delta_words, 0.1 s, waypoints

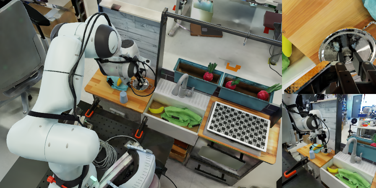R -3 1113 853, 18 98 7, -47 2 88, 17. Camera 1165, 0 82 57, 100 0 0

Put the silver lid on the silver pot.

R right 1 down 5 away 6 tipaway 2 close 17
